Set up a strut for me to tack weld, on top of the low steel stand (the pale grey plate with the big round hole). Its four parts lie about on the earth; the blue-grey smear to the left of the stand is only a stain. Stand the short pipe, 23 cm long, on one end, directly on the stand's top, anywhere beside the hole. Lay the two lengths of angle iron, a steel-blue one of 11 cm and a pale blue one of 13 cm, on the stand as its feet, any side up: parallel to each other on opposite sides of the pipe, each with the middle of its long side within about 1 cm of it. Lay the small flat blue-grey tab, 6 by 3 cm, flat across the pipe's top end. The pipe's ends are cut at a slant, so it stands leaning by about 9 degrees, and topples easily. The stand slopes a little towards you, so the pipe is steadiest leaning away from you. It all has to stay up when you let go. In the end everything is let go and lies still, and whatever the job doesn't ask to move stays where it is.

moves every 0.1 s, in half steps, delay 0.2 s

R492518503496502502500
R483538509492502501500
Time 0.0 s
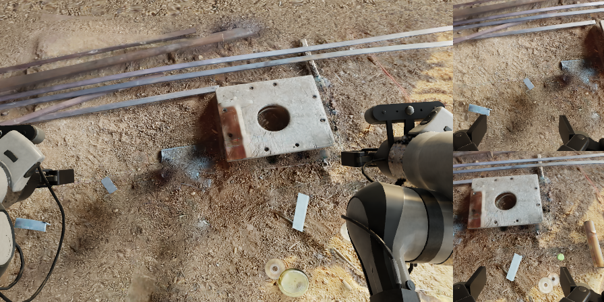C561 R575676341498585552600499505090e563638189 L407680332498587549600501504089e429638183

R471574514482508505500
R462602521473512508500
R456632527465514511500
R454650531461516513500
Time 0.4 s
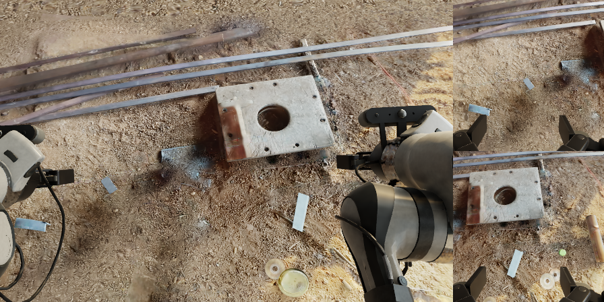C561 R572684341499589546600500503090e563634192 L407680332498587549600501504089e429638183

R458662531459516513500
R458666529459516511500
R460668527461516511500
R462668525461518509500
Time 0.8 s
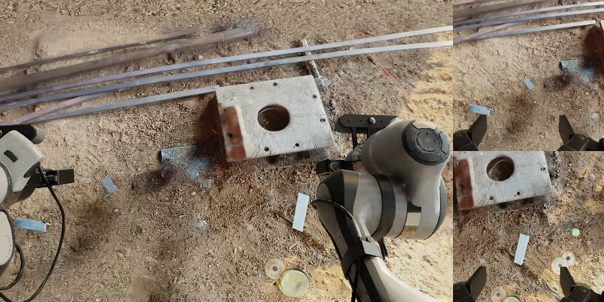C561 R567707343498596528600504494090e563623207 L407680332498587549600501504089e429638183

R464670521463518509470
R464670521461518509470
R466668522461518507472
R468668522459520507488
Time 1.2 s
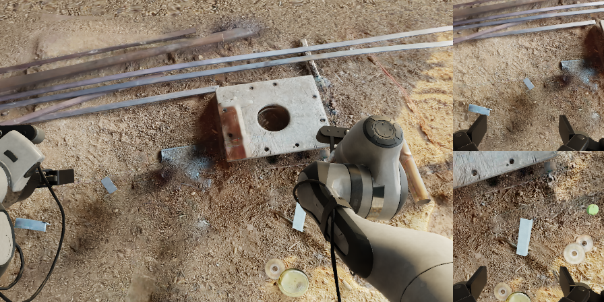C561 R563733344497599509599505485072e563613232 L407680332498587549600501504089e429638183

R470656522462518505500
R472648522464518505500
R476624520468516504500
R481602517474514504500
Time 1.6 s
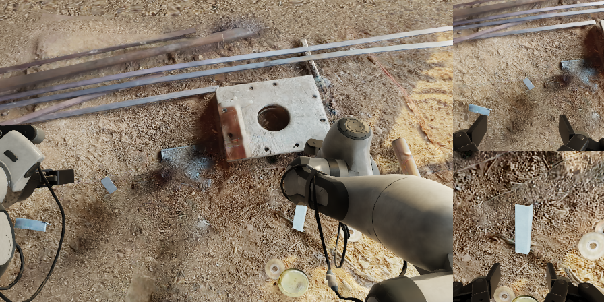C561 R560757343495599490597502477060e564611261 L407680332498587549600501504089e429638183

R485574515482512503500
R489552513488510503500
R491530511494506502500
R493516510496506502500
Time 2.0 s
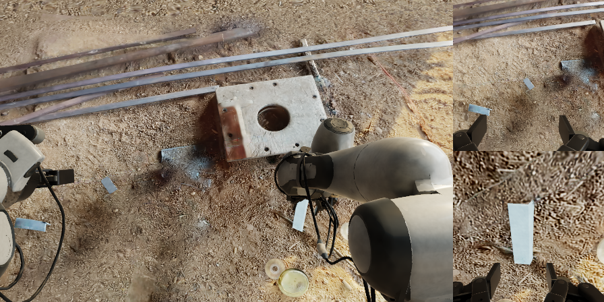C561 R558771344494597478596500472060e565615280 L407680332498587549600501504089e429638183

R493506510
R493502508
R493500508
R494500506
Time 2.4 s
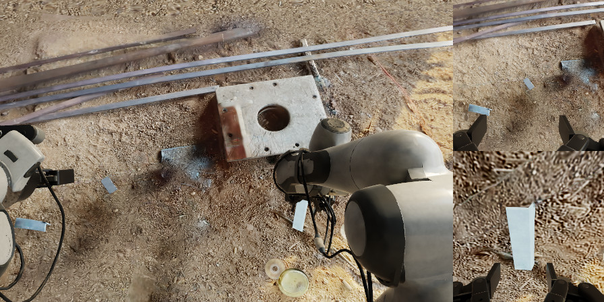C561 R558773345494597477596499471060e565617284 L407680332498587549600501504089e429638183

R494500506
R494500506
R494502504
R496502502
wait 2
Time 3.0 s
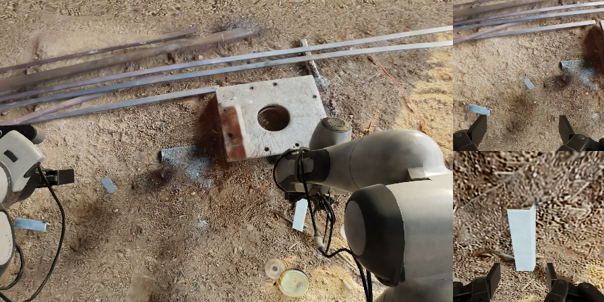C561 R558773345493597477595500469060e565617284 L407680332498587549600501504089e429638183

hold
hold
hold
hold
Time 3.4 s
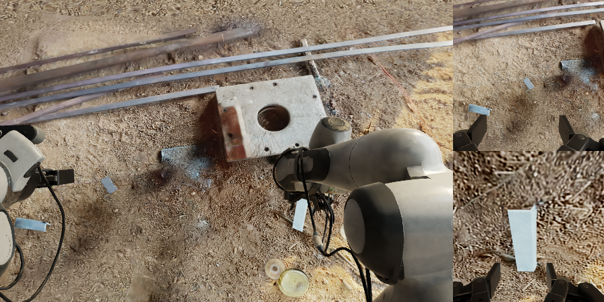C561 R557773345493597476595500469060e565617285 L407680332498587549600501504089e429638183

R502502500504498498500
R502506500508496499500
R504512502512494497500
R506518502516492495500
R506524498516492495500
R508526497516490495500
R510532497512490495500
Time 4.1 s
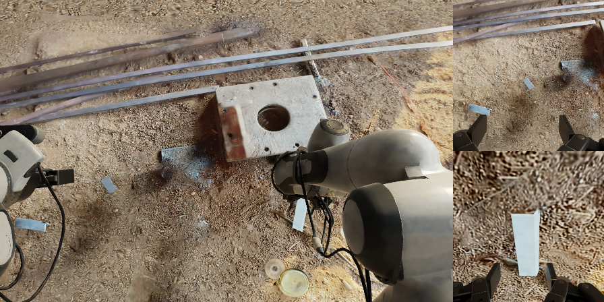C561 R557775347493598482595501470060e565618285 L407680332498587549600501504089e429638183

R512536499508492495500
R512536499504492496500
R514534499504492496500
R514528501504492496500
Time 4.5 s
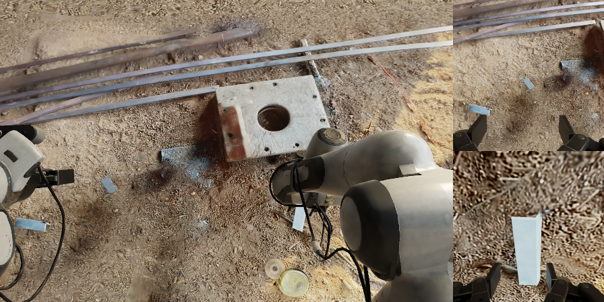C561 R557779347494599485596501470060e564619287 L407680332498587549600501504089e429638183

R512524503504492496500
R512516505504492496500
R512512505504492496500
R512508505504492496500
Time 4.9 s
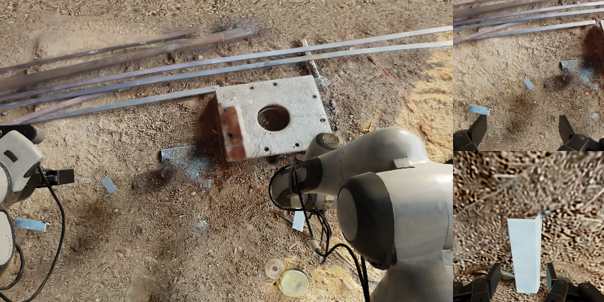C561 R557782346495599485596501470060e564620290 L407680332498587549600501504089e429638183

R512506505504492498500
R512504505504492498500
R512504505504492498500
R512504505504492498460
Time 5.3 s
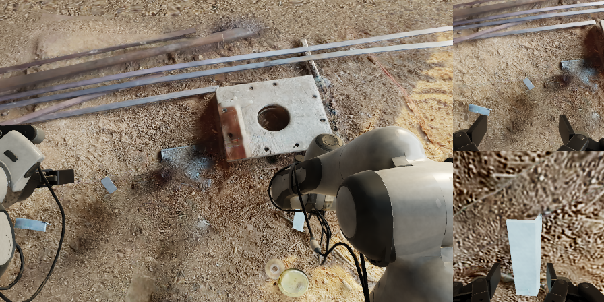C561 R557783346495599485596501471060e565621291 L407680332498587549600501504089e429638183

R512504505504492498460
R512504503502494498460
R510502501500496498460
R506502498500498498468
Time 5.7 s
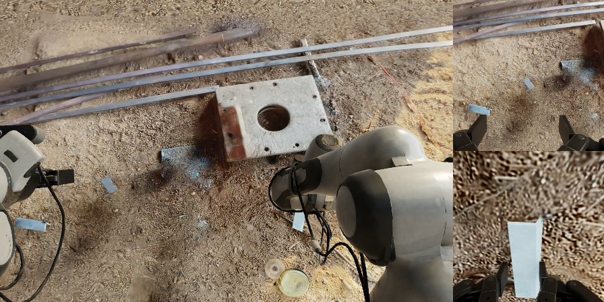C561 R557783347495599487596501473032e565621291 L407680332498587549600501504089e429638183

R506502498500500498468
R506502498500500500468
R506502498
R506502498
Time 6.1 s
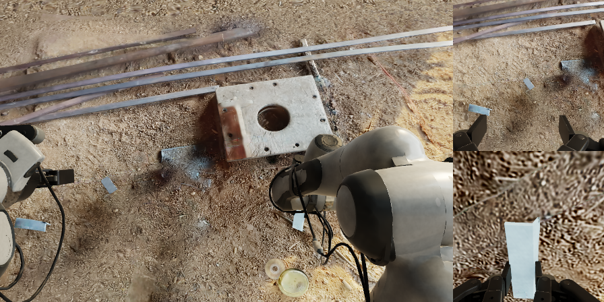C561 R558783347496599487597500474032e565621292 L407680332498587549600501504089e430638183

R506502498
R504502498
R504502498
R504502498
R504502498
R504502498
R504502498
R504502498
R504502498
R504502498
R504494498 L482510503498496498500
R504486498 L464522505498494496500
R502468502 L431548509493482489500
R502448504500498500490 L407570515489470485500
R495412514500494500490 L386600520483458481500
R486380523498490500490 L378620523480448478500
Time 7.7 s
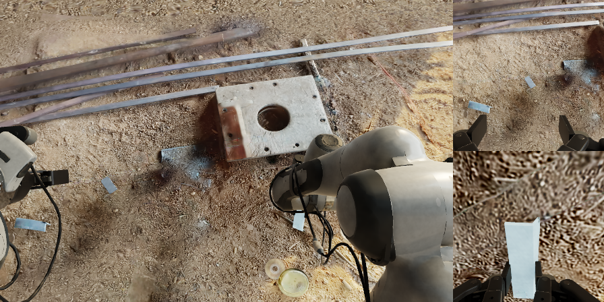C561 R558782348496599487597500474032e565620289 L399686332499589546599494513089e431634188

R471356546498486500490 L380636525476444478500
R457344565498482500490 L384644526476442478500
R442354584498480500490 L392648526476442478500
R429370597498478500490 L398650527476442478500
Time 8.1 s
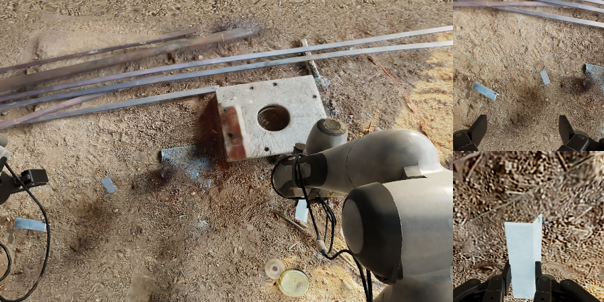C561 R557768354497599485598500479032e564617284 L384703334498593537592487537089e431625200

R420398610496478500490 L402648527477440480500
R415418618496478500490 L404650527477440482500
R410446628494478502490 L408652527475438484470
R408466638492478501490 L412656526475436486470
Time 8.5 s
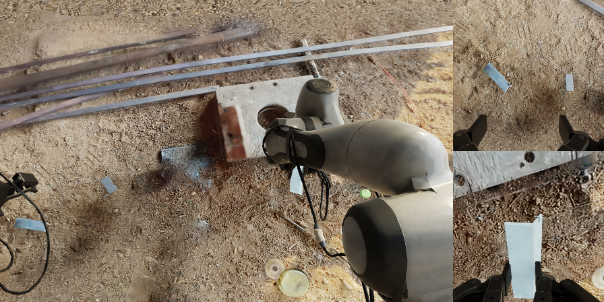C561 R550751369500599486599499489032e563617283 L371725335499597526575484564089e425614224

R407492642490476501490 L420656526475434488472
R405508645490474501490 L424654525475434490489
R410528634490474501490 L436636521477440492500
R415540620490474501490 L446620520480444495500
